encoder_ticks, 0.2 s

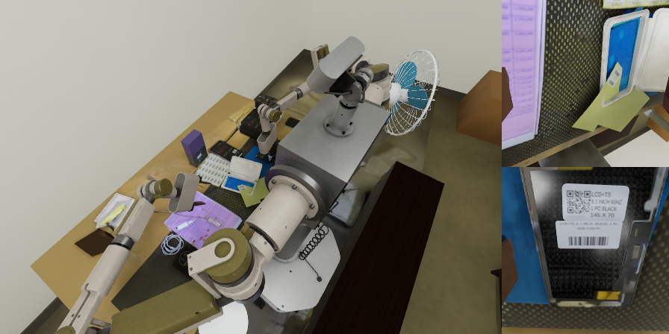R joints -28 56 -111 -106 -89 -114, 305 -227 33, -21 -4 -98, 19 -98 0, 84. L joints 18 32 -116 -102 53 -63, 369 193 130, -6 -60 -80, 27 -78 56, 84. Camera -71 421 951, 37 -46 -81, -78 -62 0
1734,2686,790,842,1037,752,84,2252,2408,726,891,2647,1334,84

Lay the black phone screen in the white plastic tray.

1720,2690,802,829,1043,745,84,2253,2407,726,889,2649,1335,84
